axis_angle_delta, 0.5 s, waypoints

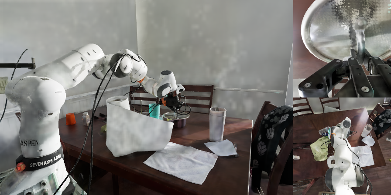R 887 91 124, 50 14 -86, -27 96 0, 13. Camera -118 -631 478, 68 70 -20, 71 -70 -3

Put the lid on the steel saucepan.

position: 0.8 -0.3 -0.2; rotation: 0.31 -0.89 -0.34 1.2; gripper: 0.0
